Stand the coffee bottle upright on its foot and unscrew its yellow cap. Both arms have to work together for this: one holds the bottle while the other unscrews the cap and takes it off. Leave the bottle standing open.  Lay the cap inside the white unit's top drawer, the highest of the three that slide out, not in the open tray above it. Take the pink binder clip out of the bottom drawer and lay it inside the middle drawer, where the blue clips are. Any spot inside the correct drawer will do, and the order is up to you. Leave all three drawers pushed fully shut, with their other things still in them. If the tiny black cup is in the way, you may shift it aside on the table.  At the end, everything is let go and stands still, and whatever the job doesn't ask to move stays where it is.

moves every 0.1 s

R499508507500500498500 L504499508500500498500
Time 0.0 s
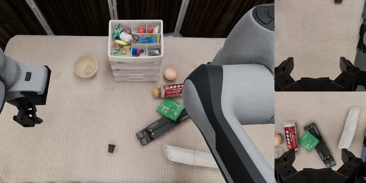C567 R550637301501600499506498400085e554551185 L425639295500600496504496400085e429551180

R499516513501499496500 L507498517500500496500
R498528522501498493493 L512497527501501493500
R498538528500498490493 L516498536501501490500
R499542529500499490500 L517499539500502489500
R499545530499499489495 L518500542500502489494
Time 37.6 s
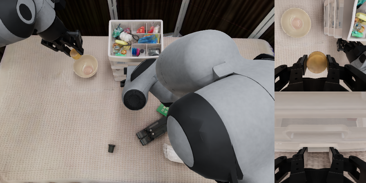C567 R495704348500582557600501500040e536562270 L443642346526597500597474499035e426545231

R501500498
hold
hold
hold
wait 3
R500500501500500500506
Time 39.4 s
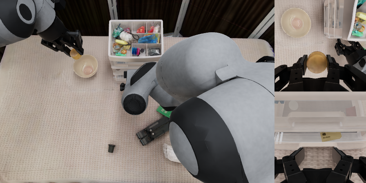C567 R496704343500583556600500499055e536560267 L443642346526597500597474499035e426545231

R503501462500500500500
R503500460
R503500460
R502500459500499500500
R502500460
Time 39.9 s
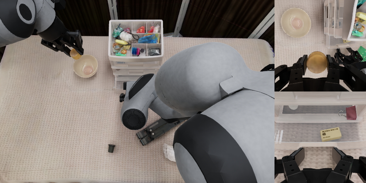C567 R496704331500583555600500499055e536557262 L443642346526597500597474499035e426545231

R502500470
R502500473501499500500
R501500476
R501500478501499501500
R500500480
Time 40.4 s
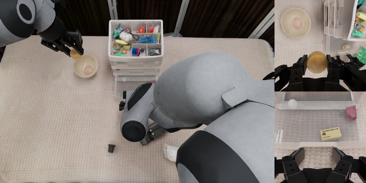C567 R496704321500584554600500500055e536554258 L443642346526597500597474499035e426545231

R500500483
R500500485
R500500486501500500500
R499500487
R499500487
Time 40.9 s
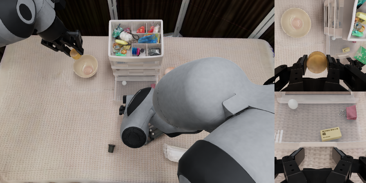C567 R496704317500584554600500500055e536553256 L443642346526597500597474499035e426545231

R499500489
R499500491
R499500493
R499500495
R499500495
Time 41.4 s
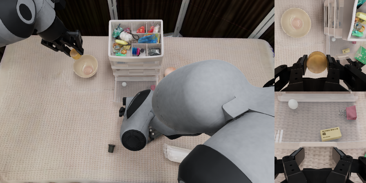C567 R496704315501584554600499500055e536553255 L443642346526597500597474499035e426545231

R499500495500500501485
R499500495500500501485
R499500496500500501489
hold
R500499504
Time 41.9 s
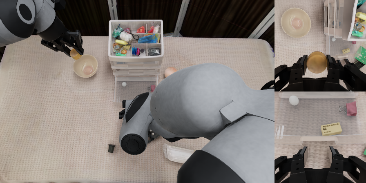C567 R496704313501584554600500500040e536552254 L443642346526597500597474499035e426545231

R500500500
R500500500
hold
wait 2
R500496493496499500500
R500492486493499500500
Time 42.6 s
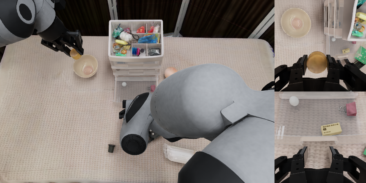C567 R495704312500584554600500500040e536552253 L443642346526597500597474499035e426545231

R499474487494498499500
R499456491496498499500
R499444513500498499500
R499439533503498500500
R501448543504498500500
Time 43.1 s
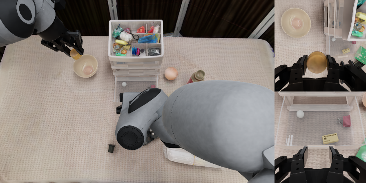C567 R495689316501584553600499500040e540547242 L443642346526597500597474499035e426545231

R502460545503499501500
R501471545
R500484534
R498488533499498501500
R498490531
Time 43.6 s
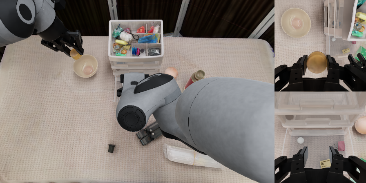C567 R496678329501581558600499499040e543545238 L443642346526597500597474499035e426545231

R497491530
R497493528497498501500
R497496525497498501500
R497500520497498501500
R497499522497498501500
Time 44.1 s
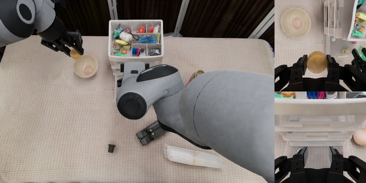C567 R496673336501580559600499499040e544546238 L443642346526597500597474499035e426545231

R497497525497499501500
R496499522497498502500
R496502517497498502500
R496506511496498502500
R497507508496498501500
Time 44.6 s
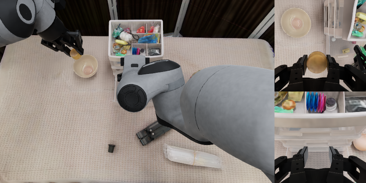C567 R496671340501580560600499499040e544546239 L443642346526597500597474499035e426545231

R496507507496498501500
R496506507497498501500
R497506507497498501500
R498505506
R499503503
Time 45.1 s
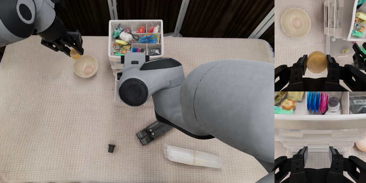C567 R496672342500582557600500500040e544546242 L443642346526597500597474499035e426545231

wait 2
R499498498
R499498498
R500498498
R500498498
R500498498
R500498498
R500498499
R501498499
R501498499
R502498499
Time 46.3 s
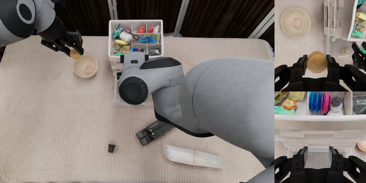C567 R495673342499582557600500501040e544547243 L443642346526597500597474499035e426545231

R502499499
R502500499
R502501498
R502501498
R501501499
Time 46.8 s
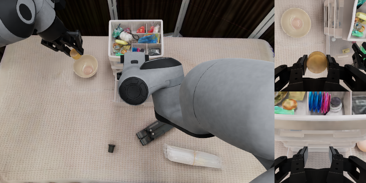C567 R495672342499582557600500501040e544547243 L443642346526597500597474499035e426545231

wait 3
R500500505
R500501509
R500501512
R499501513
R499502515
R499504516
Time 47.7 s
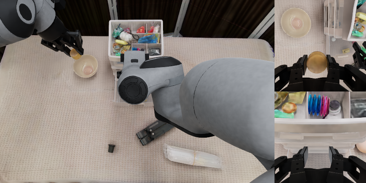C567 R495671343500582557600500500040e544547243 L443642346526597500597474499035e426545231

R499506517
R499507517
R499508515
R499508513
R499508511
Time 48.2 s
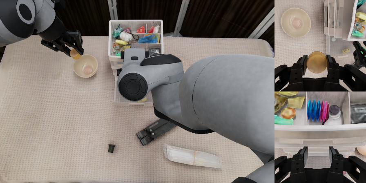C567 R495671345500582558600500500040e543547245 L443642346526597500597474499035e426545231

R499507510
R499507510
R499506508
R499505506
R499503503
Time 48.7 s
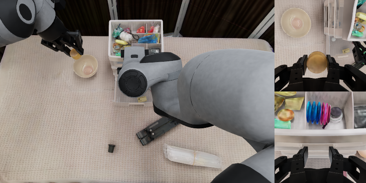C567 R496673348500582557600499500040e543548247 L443642346526597500597474499035e426545231

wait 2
R499498498
R499498498
R499498498
R499498498
R499498498
R499498498
R499498498
R499498498
R499498498
R499498498
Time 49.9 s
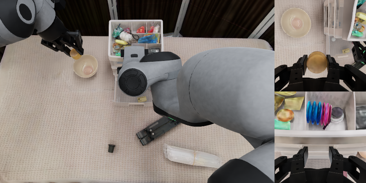C567 R495674348500582557600500501040e543548248 L443642346526597500597474499035e426545231

R500498498
R500498498
R501498499
hold
hold
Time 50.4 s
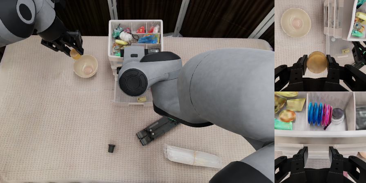C567 R495673348499582557600500501040e543548248 L443642346526597500597474499035e426545231

R502501499
R502502499
R502502499
R502502500
hold
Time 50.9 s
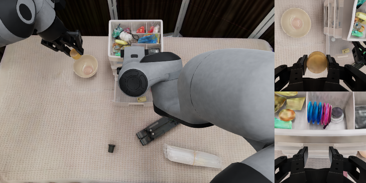C567 R495673348499582557600500501040e543548247 L443642346526597500597474499035e426545231

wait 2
R501501501501501500507
R501500501501501500507
R501501501501501500512
R501501501501501500508
R501500501501501500505
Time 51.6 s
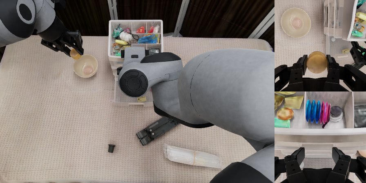C567 R496674347499583556600500501054e543548247 L443642345526597500597474499035e426545231

R499499502
R499496497
R500496489
R501497479500501500500
R501498471
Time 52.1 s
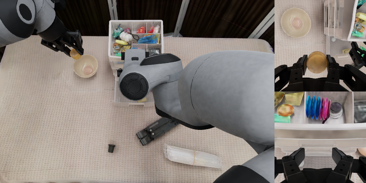C567 R496674345499582557600500501054e543548246 L443642345526597500597474499035e426545231

R501497465
R501497463499501500500
R501497470
R501497472
R501497475499501500500
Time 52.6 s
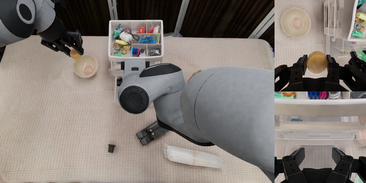C567 R496674336499583556600500501054e544546240 L443642345526597500597474499035e426545231

R500497477
R500497479
R500497481
R500497483499501500500
R499497484
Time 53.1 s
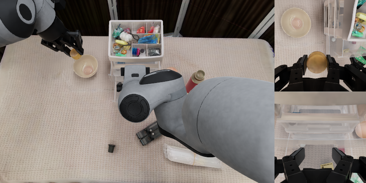C567 R496674330499583555600500501054e545545236 L443642345526597500597474499035e426545231

R499497484
R499497484498501499500
R499497487
R499497490
R499497493
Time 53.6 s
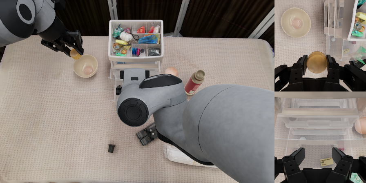C567 R496674327500584554600500500054e545544233 L443642346526597500597474499035e426545231

R499497495
R499497496500500500486
R499497498501500500486
R499498499501500500489
hold
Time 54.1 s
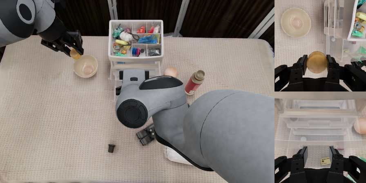C567 R495672326500584555600500500040e545544231 L443642345526597500597474499035e426545231

R501504499
R500500500
R500500500
hold
hold
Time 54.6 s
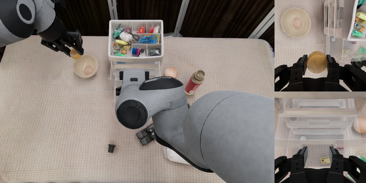C567 R495672326500584555600500500040e546544231 L443642345526597500597474499035e426545231

hold
R500496494497499500500 L511505498501499503490
R500493487494499500500 L522509496501499505490
R508496479494499500500 L535512495502500508490
R517501474496499500500 L543514495503500509490
R526506472 L545515495504500510490
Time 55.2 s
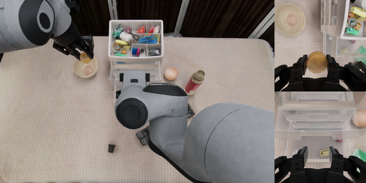C567 R497672321501587550600500499040e547543226 L453645343521598499598479500035e428545231

R523506478 L532512497504500508490
R524509480 L531511497504500507490
R526513482500498502500 L531510498503500507490
R530518480500498504500 L537511497503500507490
R525516483500499504500 L532510499503500506490
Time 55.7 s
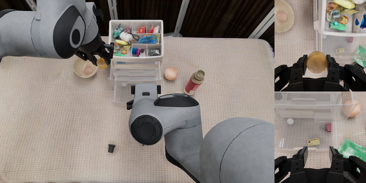C567 R507677312502587549600497500040e549543222 L467648339513599500599487500035e430545230

R525517482499500504500 L536512501504500506490
R525518481499500504500 L537515503504500506490
R528520478499500504500 L541518504503501507490
R523517481498500504500 L535517505503501506490
R524515480496500504500 L537518509503501506490
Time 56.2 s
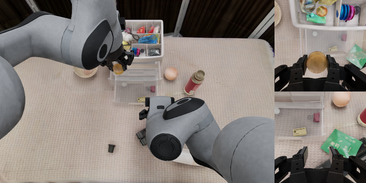C567 R517683306502586551600497500040e550543222 L481651335507600501600493500035e434545231

R524513479494500504500 L539519514503500506490
R528512477493500503500 L543520516504500506490
R524509480494500503500 L538518517503500505490
R521505482494500503500 L533526519503500504490
R517500484494499503500 L526531522503500504490
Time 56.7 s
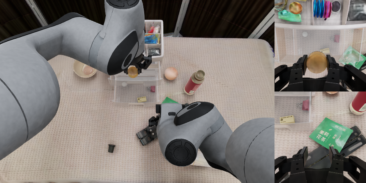C567 R525687299502589546600498499040e551543222 L493656335502600503600498500035e440547236

R514498486495499502500 L520532522503500503490
R510497490496499502500 L514533521503501503490
R505497493497499502500 L510530518502501502490
R501497495498499502500 L507526517
R499498496498499502500 L506522515
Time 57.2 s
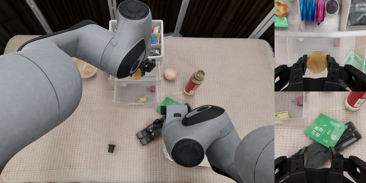C567 R529687297502590544600498499040e552543219 L496665337500600503600500500035e444550242

R498498496498499502500 L506516515
R498498497498498503500 L506514514
R499499498e493500501 L506513514
R500499499e492500501 L506514513
L505516513
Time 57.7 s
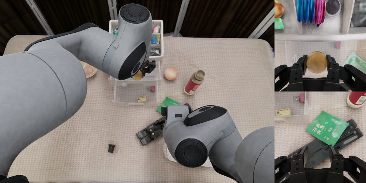C567 R528687295500591542600500501040e550543219 L496669338500600503600500500035e445551244

R500499503 L505516513
R498499503 L505514512
R498500502 L505511512
R498501501 L505509511
L505507511
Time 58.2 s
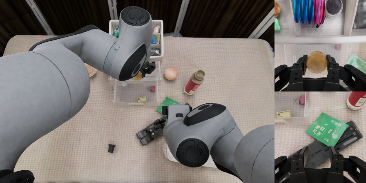C567 R528686296499590543600500501040e549543219 L496671338500600503600500500035e446552245

R499502500 L505507511
R499502500 L505507511
R499502499 L504507510
R499502499 L503505508
L502503505
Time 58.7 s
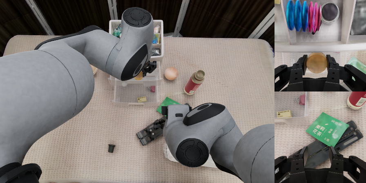C567 R528686296499591542600500501040e549543219 L498673340500600505600500500035e447553247

L501500503
hold
L499498500
L498498498
L498499498
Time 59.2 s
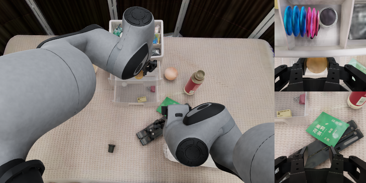C567 R528687296499591542600500501040e549543220 L498673341500600505600500500035e448553247

L499499497
L499499497
L499499497
L499499497
L499499497
L499499497
L499499497
L498499497
L498499497
L499499498
L499499498
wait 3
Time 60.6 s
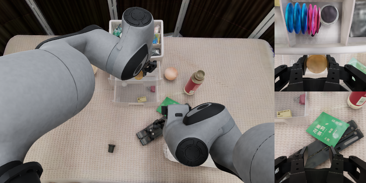C567 R528687296499591542600501500040e549543220 L498673341500600505600500500035e448553247

hold
hold
L500500501500500500515
L500500501500500500515
L500500501500500500515
L500500501500500500509
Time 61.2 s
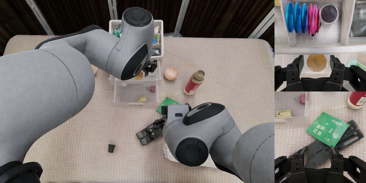C567 R528687296499591542600500501040e549543220 L498673341500600505600500500050e447553247

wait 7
L500489500
L500478499
L500462496
L499450493
L498456479
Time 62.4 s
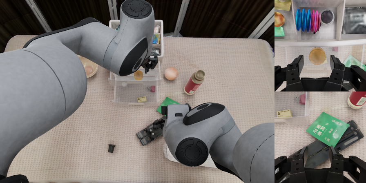C567 R528687296499591542600500501040e549543220 L497664340500600505600500500050e445550243

L496466466
L497482466
L495495457
L494503452
L494505458
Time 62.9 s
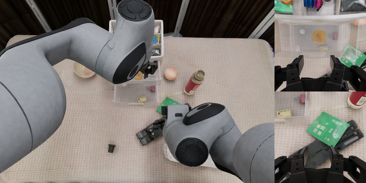C567 R528687296499591542600500501040e549543220 L496657329499600504600501500050e439546234

L496515467
L497525478
L499529497505500499500
L501529513509500499500
L503520528512500499500
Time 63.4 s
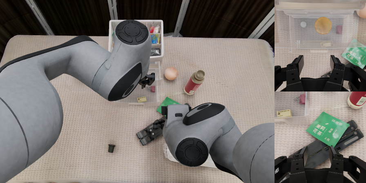C567 R528687296499591542600500501040e549543220 L494664324499600508600501500050e438546231

L503514538514500499500
L503509542515500499500
L502507541514500499500
L503507535511500499500
L503506531508500499500
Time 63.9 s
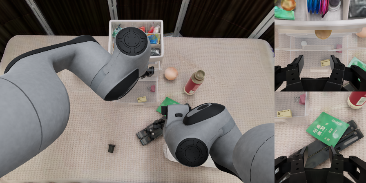C567 R528687296499591542600500501040e549543219 L494666335499597523600501499050e440547235

L504506528506500499500
L504505526505500499500
L504505524504499499500
L504505520503499499500
L504505519
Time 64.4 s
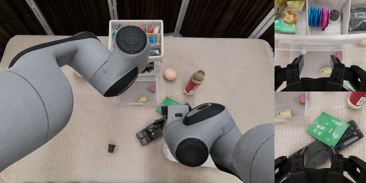C567 R528687296499591542600500501040e549543219 L494666340499596527600501500050e441548238

L504505519
L504505520
L504505520
L504505517
L504505515
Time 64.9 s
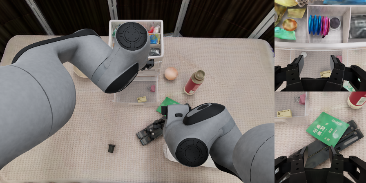C567 R528687296499591542600500501040e549543219 L494666343499596528600501501050e442548239

L504505512
L504505511
L504505510
L504505509
L504504509
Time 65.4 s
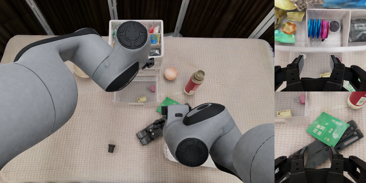C567 R528687296499591542600500501040e549543219 L495666345499596529600500501050e443549240

L503504506
L502502504
hold
hold
hold
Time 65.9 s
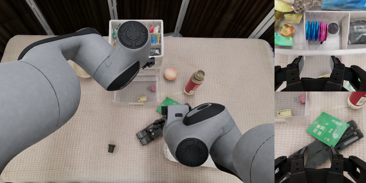C567 R528687296499591542600500501040e549543219 L495667346500596529600500501050e443550242

L502500497499505501500
L503501494498508502500
L505501487497515504500
L508502480495520505500
L510503474494523506500
